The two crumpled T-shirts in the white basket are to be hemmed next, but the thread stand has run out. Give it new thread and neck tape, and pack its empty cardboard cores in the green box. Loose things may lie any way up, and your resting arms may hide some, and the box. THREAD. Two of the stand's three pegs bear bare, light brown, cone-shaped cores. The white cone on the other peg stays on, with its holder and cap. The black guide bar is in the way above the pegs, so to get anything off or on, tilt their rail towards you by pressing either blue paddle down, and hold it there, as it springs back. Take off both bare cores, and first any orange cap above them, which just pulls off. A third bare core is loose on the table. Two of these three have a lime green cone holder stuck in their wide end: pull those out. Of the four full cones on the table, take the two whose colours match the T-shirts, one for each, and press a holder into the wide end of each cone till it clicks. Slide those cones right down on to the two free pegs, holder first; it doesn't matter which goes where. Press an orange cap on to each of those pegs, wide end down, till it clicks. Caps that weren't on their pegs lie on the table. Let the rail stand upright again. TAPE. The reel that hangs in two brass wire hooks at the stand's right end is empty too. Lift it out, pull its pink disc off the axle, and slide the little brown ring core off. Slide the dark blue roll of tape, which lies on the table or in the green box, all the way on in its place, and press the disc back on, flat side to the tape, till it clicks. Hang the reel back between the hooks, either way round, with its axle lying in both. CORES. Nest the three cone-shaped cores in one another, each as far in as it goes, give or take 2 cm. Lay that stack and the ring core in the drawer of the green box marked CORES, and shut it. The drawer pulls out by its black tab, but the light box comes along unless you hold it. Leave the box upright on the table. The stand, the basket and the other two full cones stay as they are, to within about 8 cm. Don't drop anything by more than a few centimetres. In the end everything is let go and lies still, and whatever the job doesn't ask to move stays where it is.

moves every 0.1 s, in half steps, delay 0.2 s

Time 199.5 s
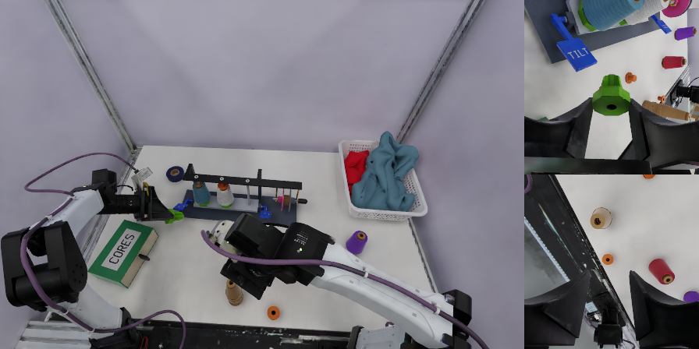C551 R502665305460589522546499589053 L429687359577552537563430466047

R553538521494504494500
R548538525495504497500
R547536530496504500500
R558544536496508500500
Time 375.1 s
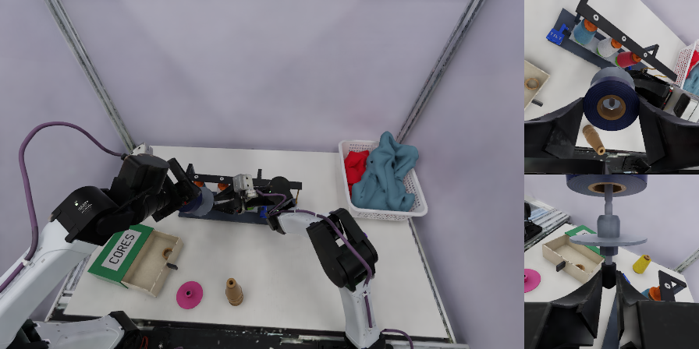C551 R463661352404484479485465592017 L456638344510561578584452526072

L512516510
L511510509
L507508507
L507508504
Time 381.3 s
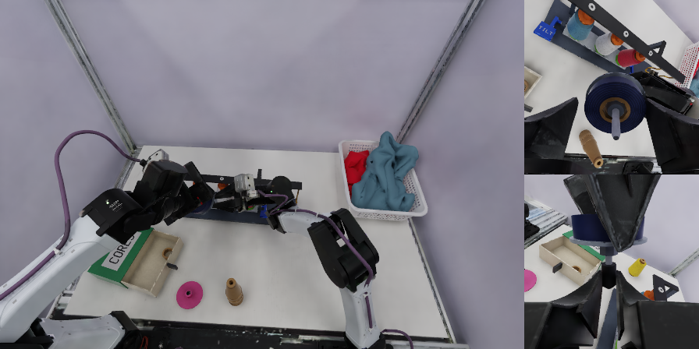C551 R463658352404483478486460591018 L461648348511564576584453527091

R499516502492500495490 L495498504
R499516502492500495490 L495498504
R499514502493500496490 L495498504
R499512502495500497490 L493480481
R499510502 L492462457
R500508500 L490456451
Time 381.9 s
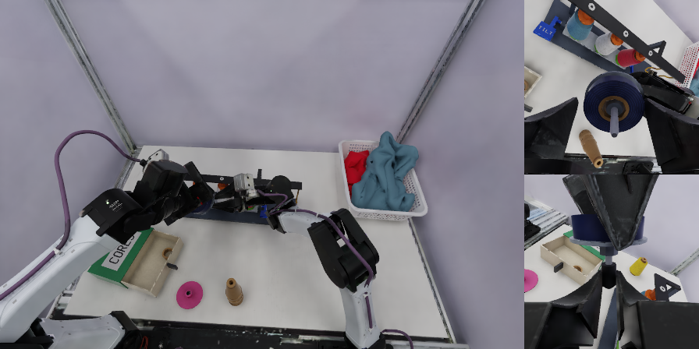C551 R463659352404484478486462591018 L461648348511564576584453527091

R517484511 L485472441496498500500
R535460520 L475498442487496499500
R545446526 L474522444480494502500
R556426528 L479548444473496502500
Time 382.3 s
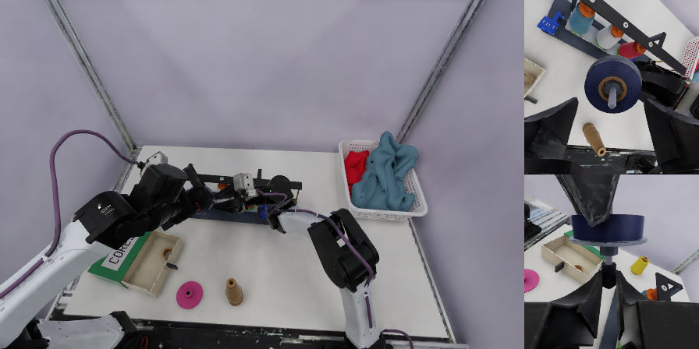C551 R463659352404484478485464592018 L460645341511565575585455526091

R564418530 L480572442467498503500
R562416525 L476588445464498505500
R542442512 L480592442460500503500
R524472503 L487586442462500500500
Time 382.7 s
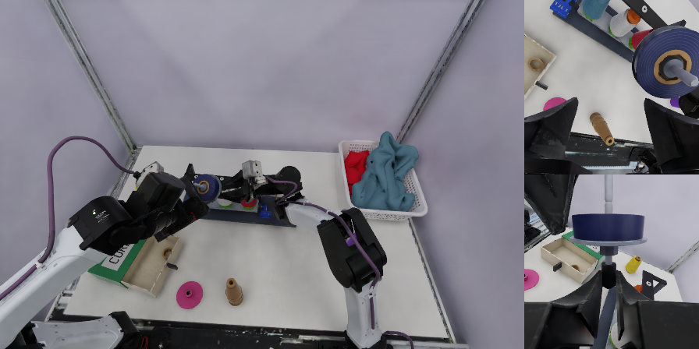C551 R471649358404484479487463592017 L457653334508574567587462532091

R513494499 L486580444463500498500
R510500499 L486580444462500497460
R509500501 L486580444462500497460
R509498501 L489578446463498498461
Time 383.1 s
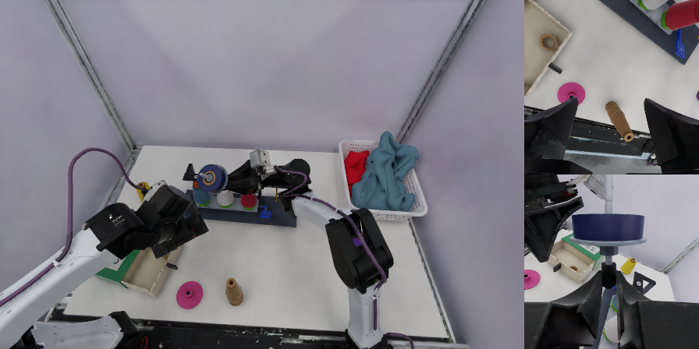C551 R473645358404484479486464592017 L455665328505585553588471537080

R506498502 L490580441462500497488
R504498500 L491580443462500497493
R503498502 L490580444462498497500
R504500505 L492580445462500500500
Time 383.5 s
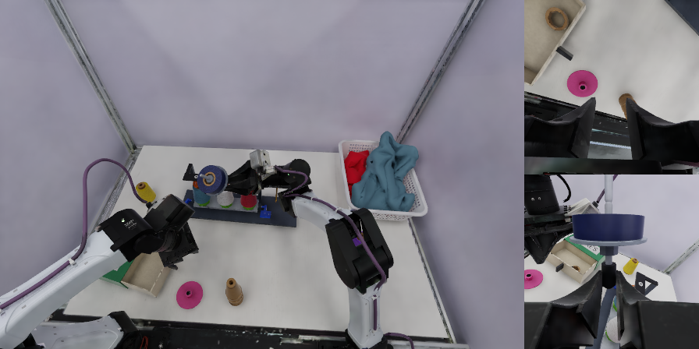C551 R473645358404484477484464592017 L452677321504593538589480541041

R504500505 L496580450463500498500
R502500504 L497576453463500498500
L499556464472500496500
L500546469477500495500
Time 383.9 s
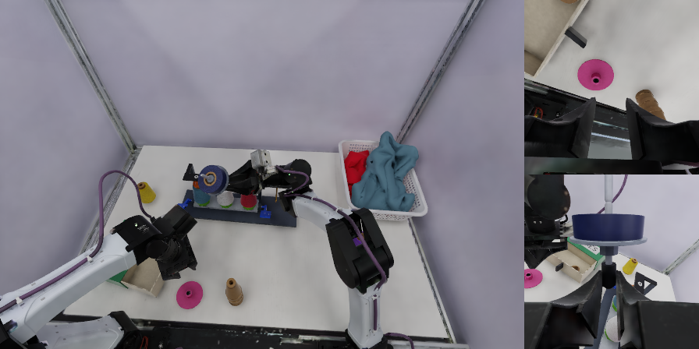C551 R474645358404484478485463592017 L450689314501598521589490544041

L503538473482502495500
L499538471481500497500
L498536473479500499500
L499530476482500498500
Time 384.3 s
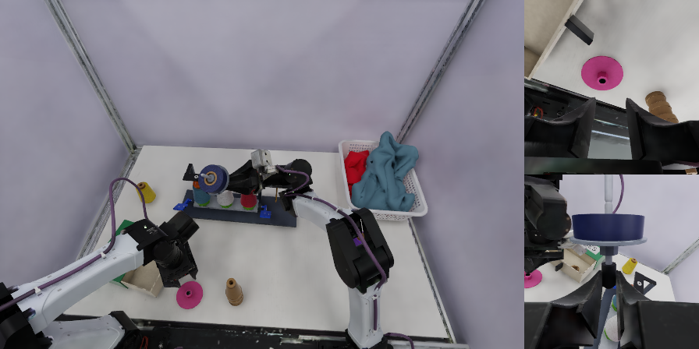C551 R474645358404484478485463592017 L450696311500599512589494545041

L498526477483500497500
L498522477485500498500
L498522477485500498500
L496522476485500498500
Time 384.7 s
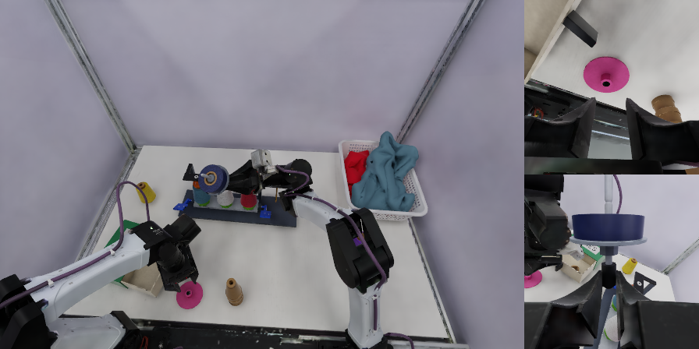C551 R474645358404484478485463592017 L449699309500600508589496545041

L496520476485500498500
L497514479488500497500
L499508483489500498500
L499506483491500499500
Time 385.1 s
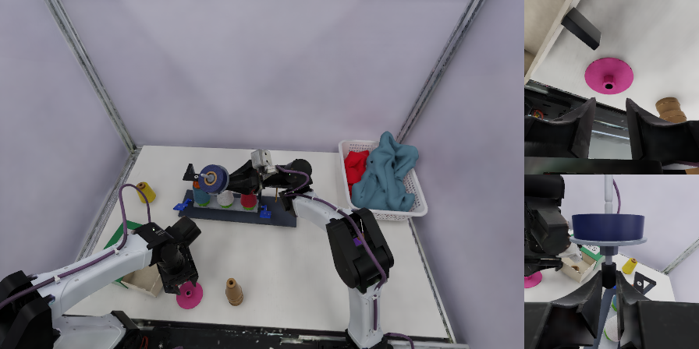C551 R474645358404484478485463592017 L449701308500600505589498545041

L499504483491500499500
L499504483491500499500
L498504485491500499500
L497504486493500500500
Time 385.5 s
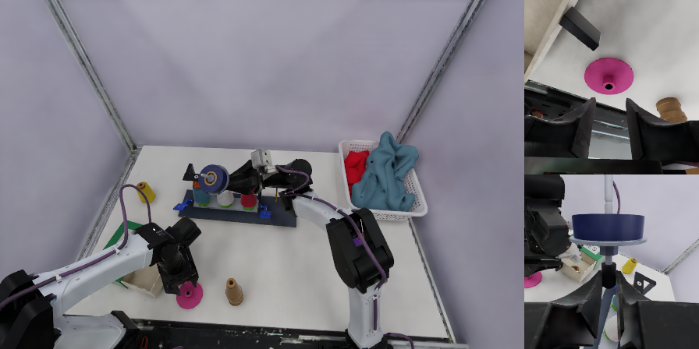C551 R474645358404484478485463592017 L449702308501600505589497545041

L498502492
L498500496
hold
hold
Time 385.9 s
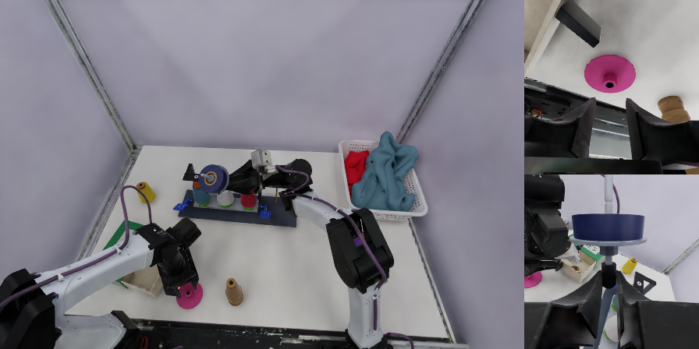C551 R474645358404484478485463592017 L449702307501600502589498545041

hold
L498514499
L498524499
L498534499
L503524507
L507520511505500496500
L509516515506500494500
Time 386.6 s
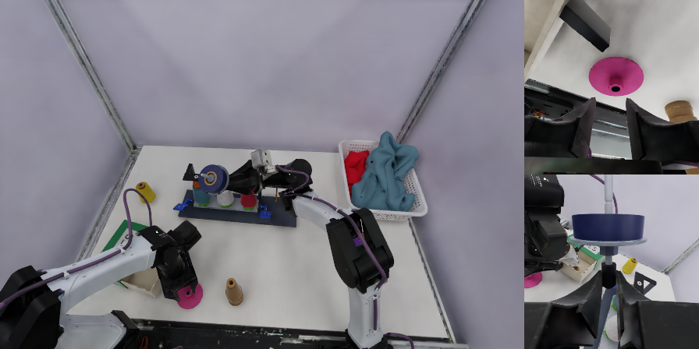C551 R474645358404484478485463592017 L448706305499600499589501545041

L507520511505500496500
L508520510
L508520510505500496500
L508520510505500496500
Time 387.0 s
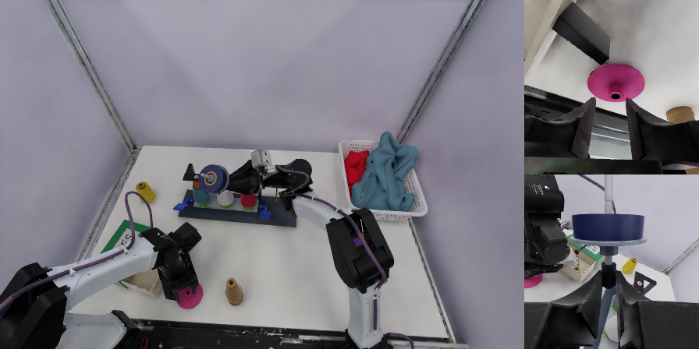C551 R474645358404484478485463592017 L448709305500600499589501545041

L508514510505500496500
L509508513505500496500
L509502513505500496500
L508500510505500496500
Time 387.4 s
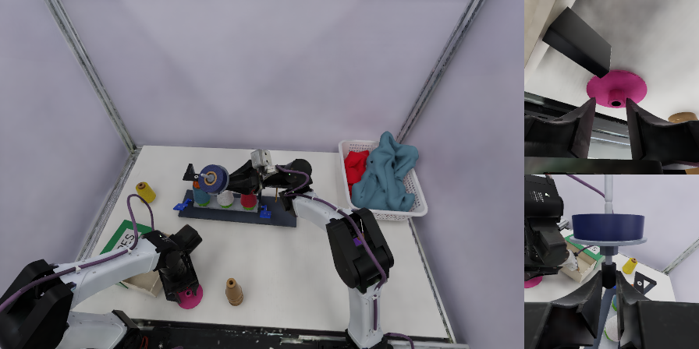C551 R474645358404484478485463592017 L448711305500600499589500545041

L506500509
L506500509
L505500508
L504500505
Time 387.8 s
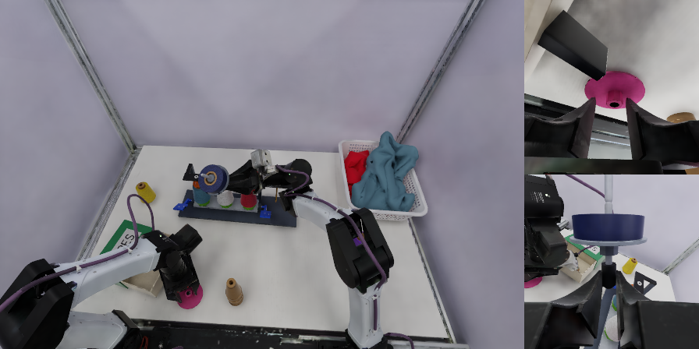C551 R474645358404484478485463592017 L448711306501600500589499545041

hold
hold
hold
R515510476508508498490 L498500499500500500460
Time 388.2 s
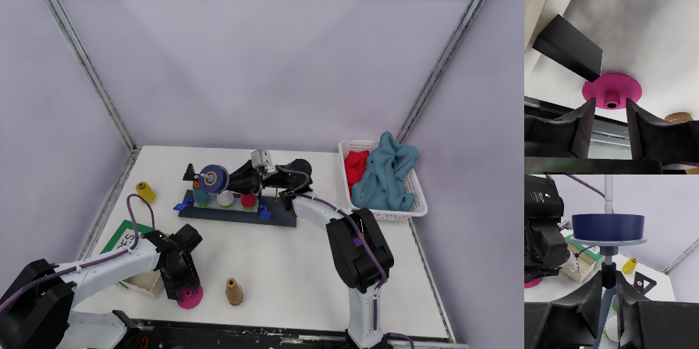C551 R474645358404484478485463592017 L449711306501600501589498545041

R530518453517516496490 L499500497499500502460
R542526434522520495490 L499500497499500502472
R548516424533522497490 L500500500500500500479
R547512428539524498490 L500500500502500501479
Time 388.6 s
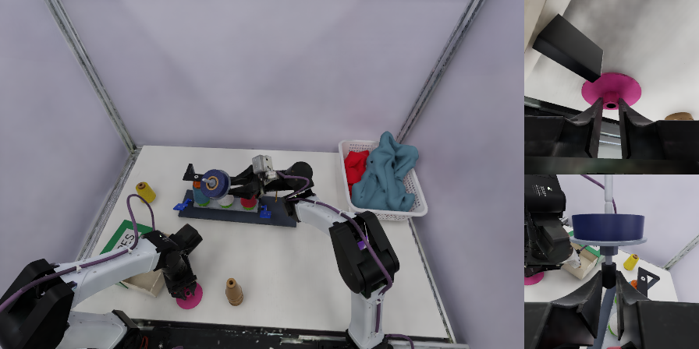C551 R477649353402487482488462592017 L449711306501600501589498545021

R543530432534524498490 L502500501502500501479
R528532456524518496490 L502470501
R510526476514510497490 L502440501
R499518490507504497490 L502430504
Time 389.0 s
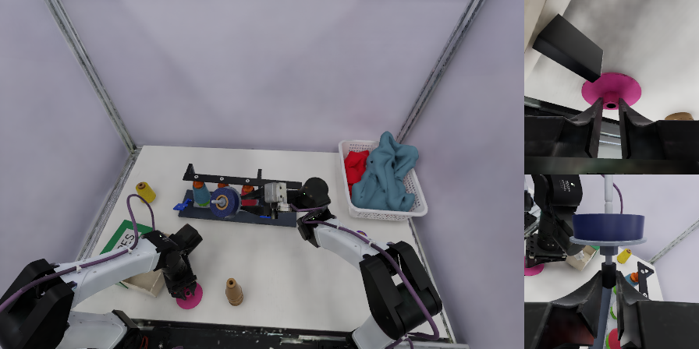C551 R485649343401489491498447585017 L449711306501600501589498545021

R497520489 L511410512507494493490
R496518483 L514406511507490488490
R497516482 L515400510509486486490
R497512482 L515420507507488488490
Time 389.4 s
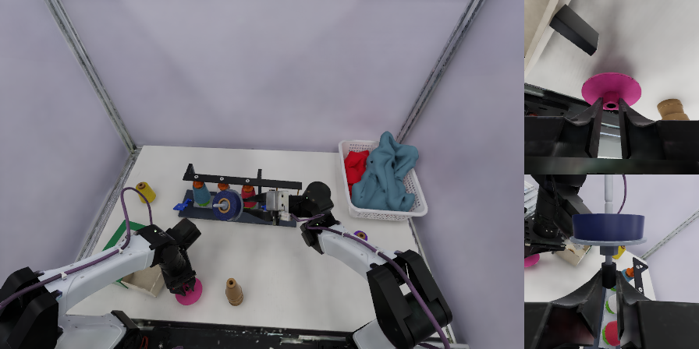C551 R485650345401490495501444583017 L450701308504600504589495545021

R499504487 L516420508507486485490
R501498491 L518418509505484484490
R502496494 L525404513508482479490
R500496496 L523416517509484482490
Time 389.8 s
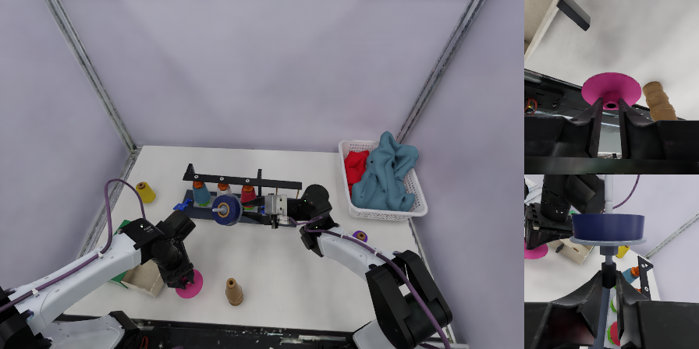C551 R485652343401491494500445583017 L452691309509599508586488549021

L522414514510482480490
L522412514510482480490
L527400517512480477490
L523414517511482479490
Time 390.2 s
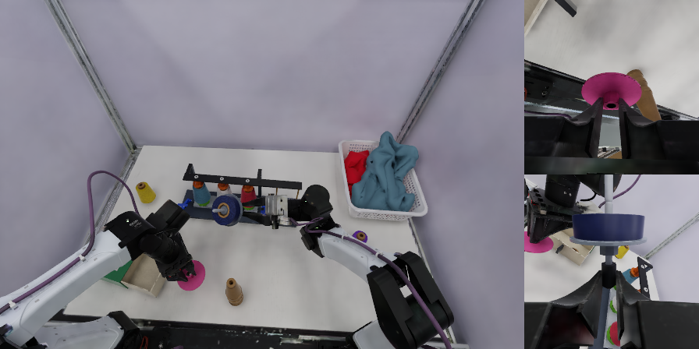C551 R485651343401491494500445583017 L456678311518597515581477554021

L524414515511482479490
L523412512508482479490
L529398518512482477490
L526412514511484479490
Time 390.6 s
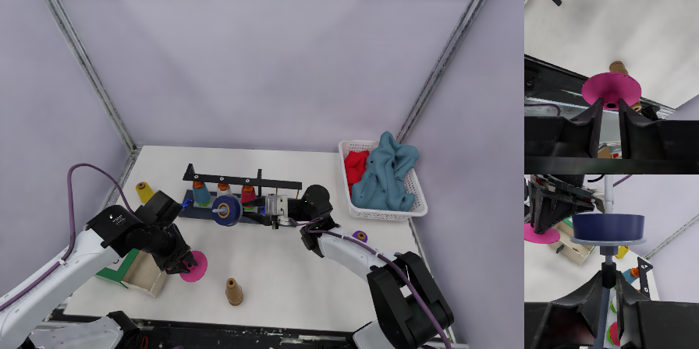C551 R485651342401491493499445583017 L458669313524595521576469557021

L525416513511484479490
L525416513509484478490
L530398516513482475490
L529412514512486477490
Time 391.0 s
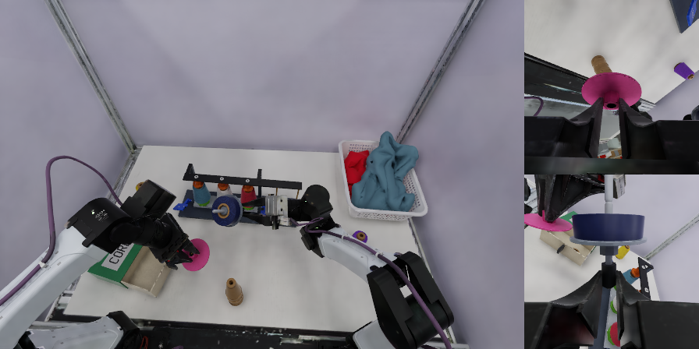C551 R485651342401491493499445583017 L461658316529591528568459561021

L529414514511486479490
L528418515508484479490
L532402520512484477490
L526416519511486479490
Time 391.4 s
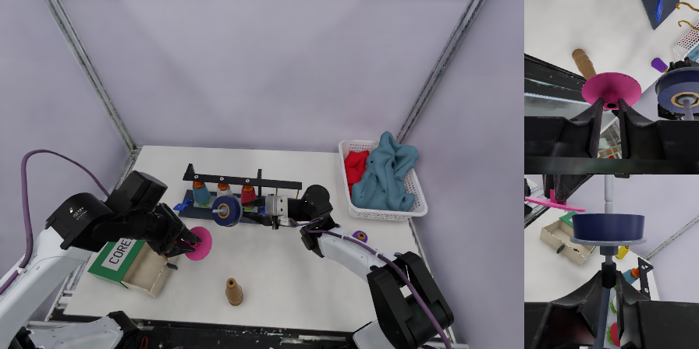C551 R485651342401491493499444583017 L464646318536586536559449562021

L524420518513486480490
L521426516510484480490
L524422518512484481490
L521426520513486482490
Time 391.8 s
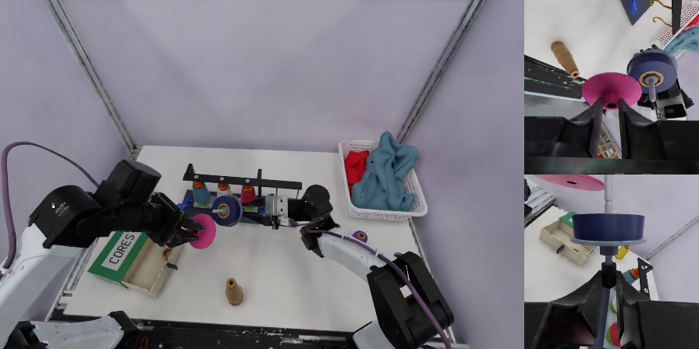C551 R485651342401491493499444583017 L469634320543580542550440563021

L516438520511486486490
L511454516509488489490
L512468519507490493490
L513480520507492493490
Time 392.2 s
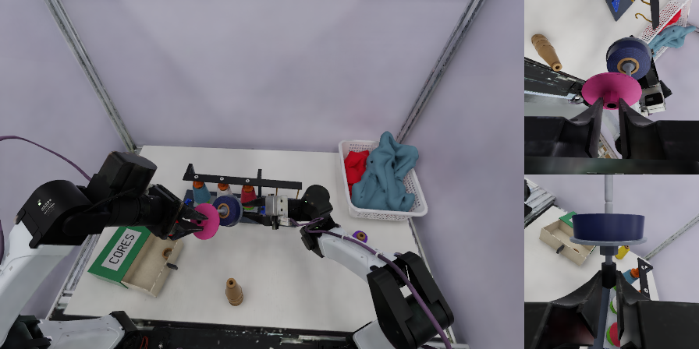C551 R485651342401491493499444583017 L471628322545576547544436563021

L515488521508494495490
L517488522509494494490
L520490524509496494490
L521494527509496494490
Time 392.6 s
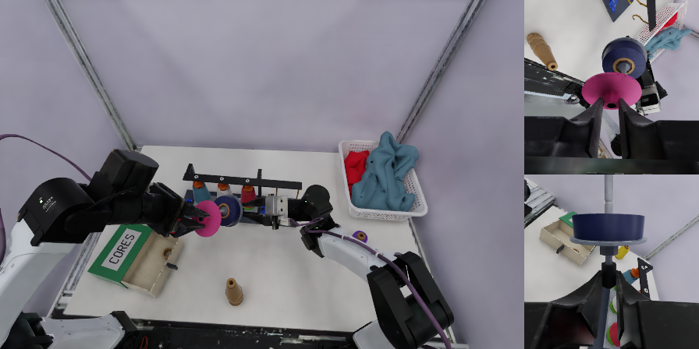C551 R485651342401491493499444583017 L472628323545576547543436564021

L521496527509496494490
L517494522509496494490
L513488520509496494490
L513484517509496494490
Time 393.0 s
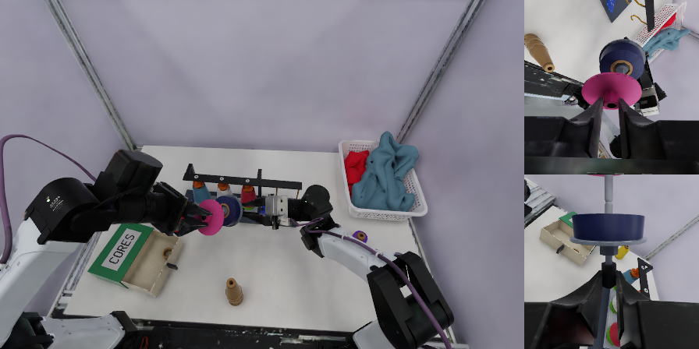C551 R485651342401491493499444583017 L473629324545576547542436564021

L511484516509496494490
L509484515508496495490
L509486513508496495490
L506490509504498498490
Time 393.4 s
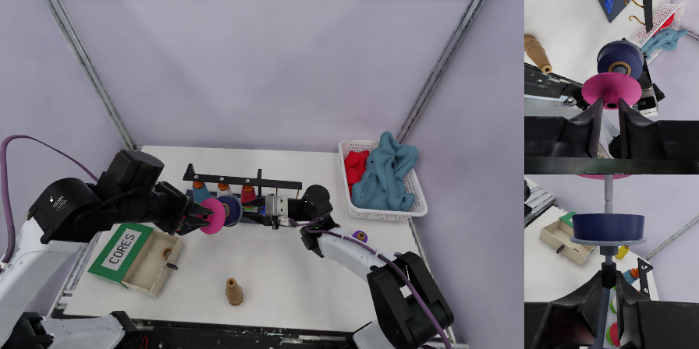C551 R485651342401491493499444583017 L474628325545574549541434563021

L503492507
L501496503
L499494502
L498492499
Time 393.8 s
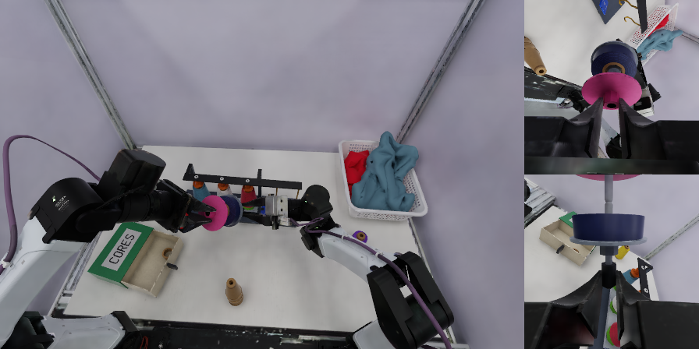C551 R485651342401491493499444583017 L475628326545574550540433563021

L498492499
L498494499
L498496499
hold
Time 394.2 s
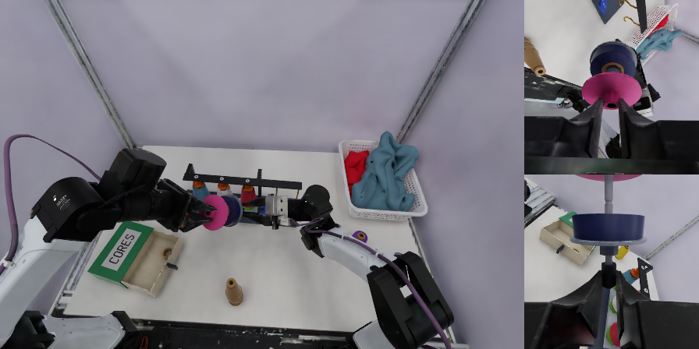C551 R485651342401491493499444583017 L475628326546573550540433562021

hold
hold
hold
hold
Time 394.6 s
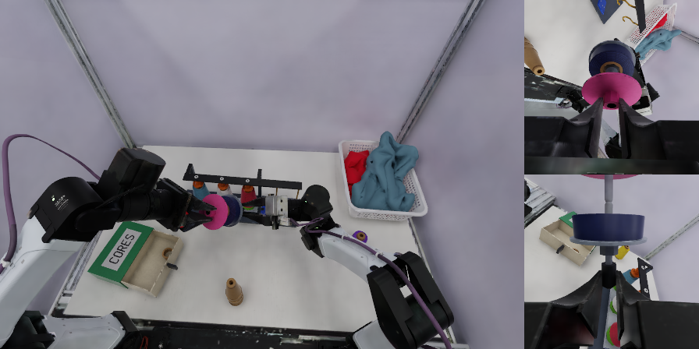C551 R485651342401491493499444583017 L475627326546573551539432562021

L497502501
L496502502500498500490
L496502502
hold
hold
hold
L496502502
L496502502
L496502502
L496502502
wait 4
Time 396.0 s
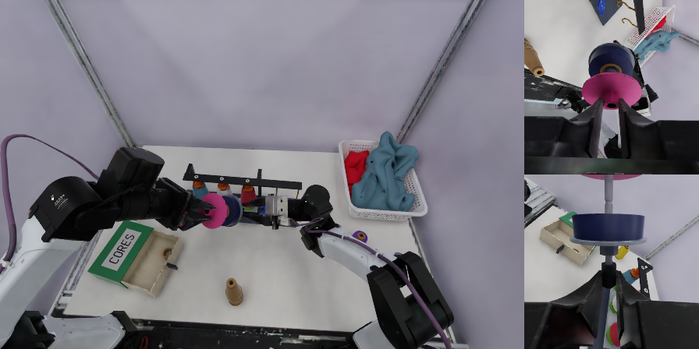C551 R485651342401491493499444583017 L474627327545573551539432563021

L501504498
L501504498
L502504501
hold
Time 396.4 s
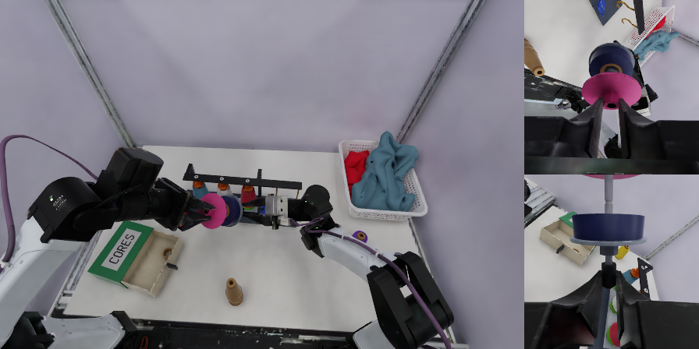C551 R485651342401491493499444583017 L474627327545573551539432563021

hold
hold
L503506502499500502490
L506510506498500503490
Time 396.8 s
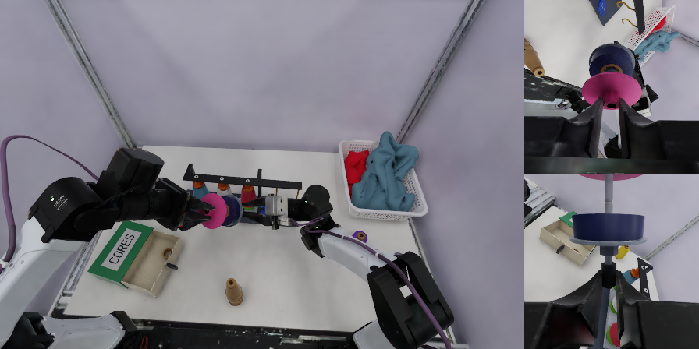C551 R485651342401491493499444583017 L474628327545573551539432563021

L504510505
L507514507495500504490
L510518511494500506490
L511518509494500506490
L507514507495500504490
L505508503
L506506502
L509506501498502503490
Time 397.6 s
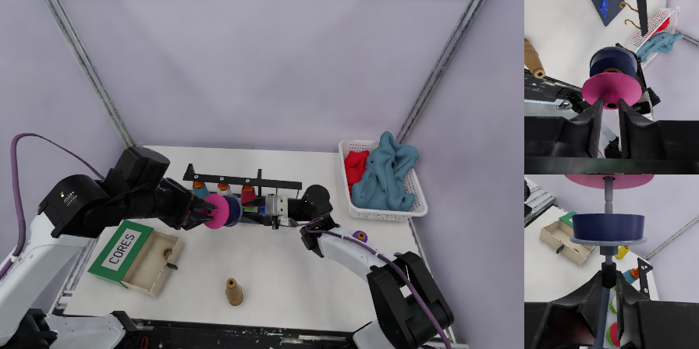C551 R485651342401491493499444583017 L475629328544575550540434564021

L509506501
L508506503
L506504502
L505504503
L504502500
hold
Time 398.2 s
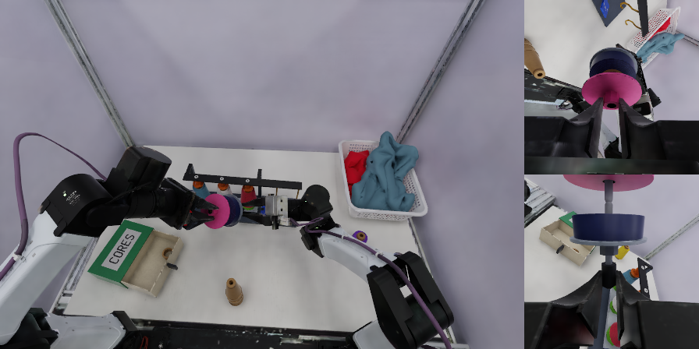C551 R485651342401491493499444583017 L476630328544575549540435564021

hold
hold
hold
hold
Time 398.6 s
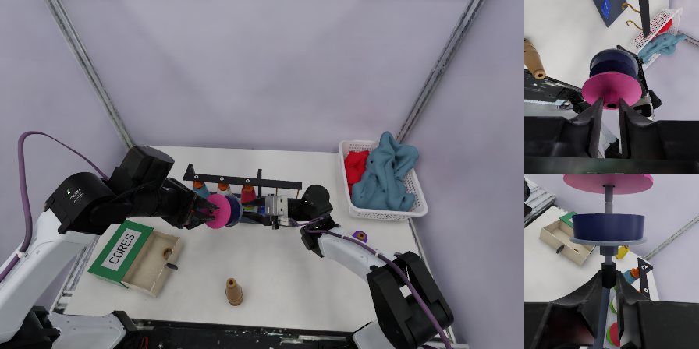C551 R485651342401491493499444583017 L476630329543576549541435564021

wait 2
L505504503500500496490
L507510507503502492490
L509510508503502492490
L511516512505502492490
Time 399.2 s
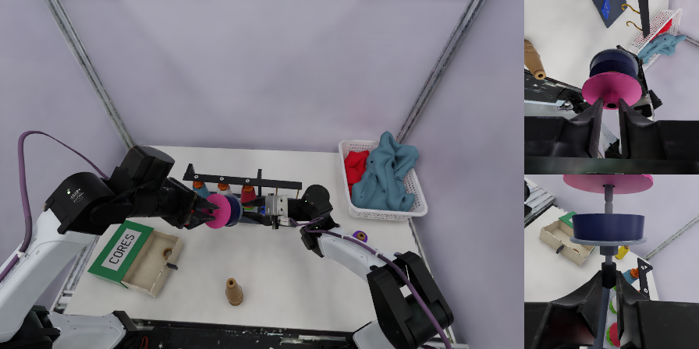C551 R485651342401491493499444583017 L476630329543576549541435564021

L516518515505502492490
L516518515504502490490
R499496497502498501490 L514520516502502494490
R497490493503498502490 L512522515499500497490
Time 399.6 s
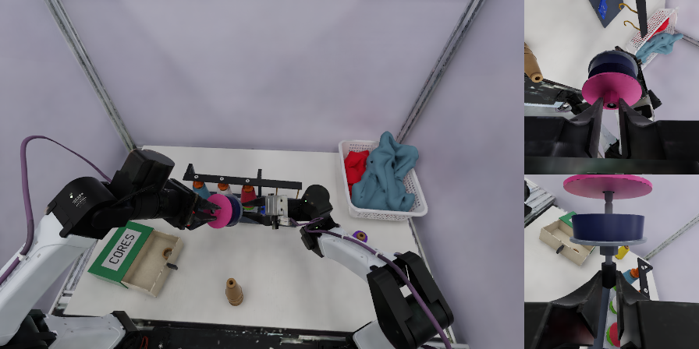C551 R485651342401491493499444583017 L477632330545573551540433562021

R496484491507496504490 L511524512
R495482490507496504490 L511524512
R494476487511494505490 L508528514496500500490
R492470483513494506490 L506530513
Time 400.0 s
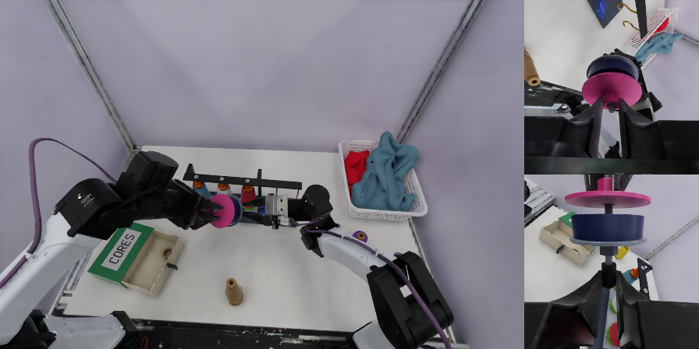C551 R485651342401491493499444583017 L478634331546573551539432562021

R494464480515492507490 L506532513493500503490
R493458477518492509490 L508536514493500503490
R493454477520492510490 L507538516492498505490
R494452475522492509490 L507540516492498505490
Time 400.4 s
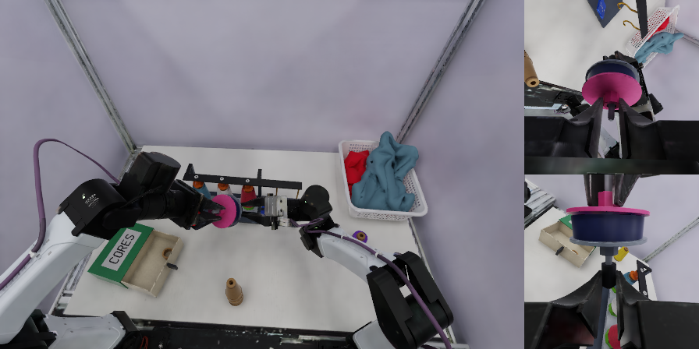C551 R484650342401490492499443582017 L479634331546573551539432562021

R492446471524490510490 L507544516491498506490
R492440467528488513490 L508548517491498506490
R491432461532486513490 L507552519490498508490
R492426457534484514490 L507554519490498508490
R491426459535486515490 L507554519490498508490
R491426459534486514490 L505552518490498508490
R491426459534486514490 L505550518490498508490
R491426459534486514490 L504550517491498506490
R491426459534486514490 L505550515491498506490
R492434464532488513490 L505546515491498506490
R493440470528490513490 L505544515491498506490
R495446473524490510490 L506538513492500505490
R495452478522492509490 L504534512493500503490
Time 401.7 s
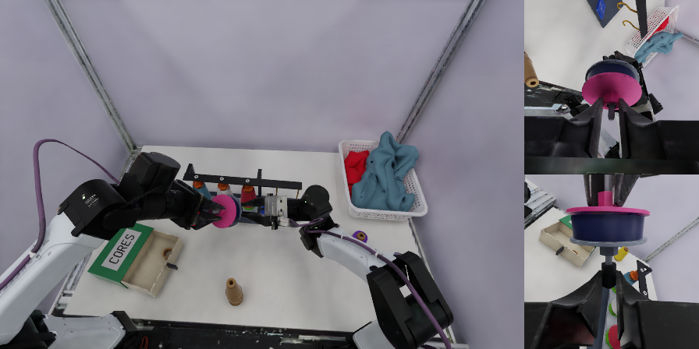C551 R484650342401490492499443582017 L479634331546573551539432562021

R497458482518494509490 L505530510493500503490
R499464487516496508490 L505530510494500501490
R499470490513498506490 L507528511
R499470490513498506490 L507530511
R502478494510498504490 L507524511496500502490
R502484497508498503490 L506522509
R503488499505500503490 L506518509497500501490
R504494500503500502490 L505514508
R505498503502502501490 L505510508499500497490
R506504506498502499490 L505506508
R506504506 L506506506
R506504506 L505506508
R506504506 L505506508
R506504506 L504506509
R506504506 L505506508
R503504502 L505506508
R502504501 L505506508
R502504501 L504506505
L504506505
L503506502
L501506498
L499506497
